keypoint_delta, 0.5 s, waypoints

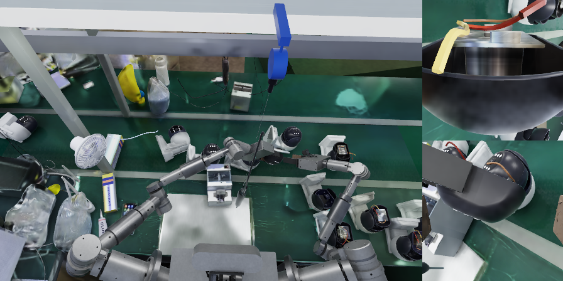R 391 1095 618, -69 55 46, 72 51 47, 77. L 304 1124 645, 75 65 14, 66 -74 -10, 73. Camera 1376, 0 83 55, 100 -1 0

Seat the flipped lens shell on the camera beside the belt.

R518541495496515458445378546 L499503500470520567531479432
